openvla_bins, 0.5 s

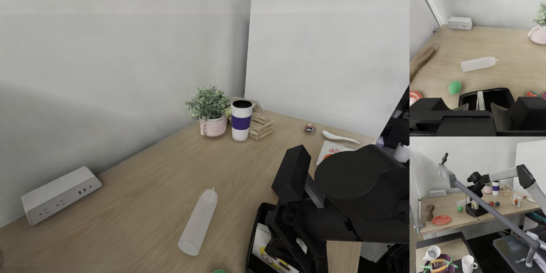R 134 190 340, -60 36 71, 54 -48 69, 56. Camera 450, -4 -85 -53

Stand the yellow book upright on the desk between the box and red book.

127 128 128 128 128 129 193
